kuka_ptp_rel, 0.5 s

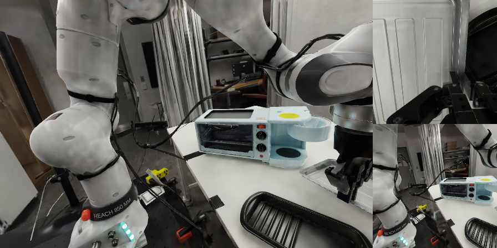R joints -18 20 -17 -119 7 138 -119, 474 -333 102, -3 -1 -100, -99 17 3, 14. Camera 62 -427 426, 40 86 -32, 87 -46 -16

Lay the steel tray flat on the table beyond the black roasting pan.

PTP_REL {A1 0.80, A2 6.98, A3 2.54, A4 4.39, A5 1.05, A6 2.56, A7 2.82}
GRIP(0.0)
